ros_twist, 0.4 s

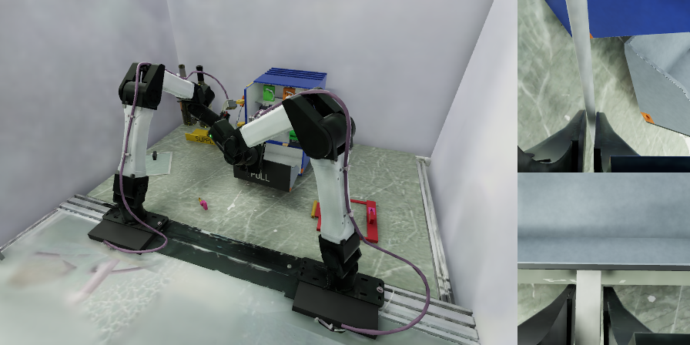R 276 9 106, 85 -9 -51, -10 -100 2, 12. L 413 181 94, 18 -78 -60, -54 -59 60, 4. Camera -447 -266 627, 77 29 -58, 35 -94 0

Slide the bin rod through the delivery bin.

right_twist: {linear: {x: -0.001, y: 0.000, z: 0.000}, angular: {x: 0.00, y: 0.00, z: 0.00}}
right_gripper: {position: 0.000}
left_twist: {linear: {x: -0.001, y: -0.001, z: -0.001}, angular: {x: 0.00, y: 0.01, z: 0.00}}
left_gripper: {position: 0.000}
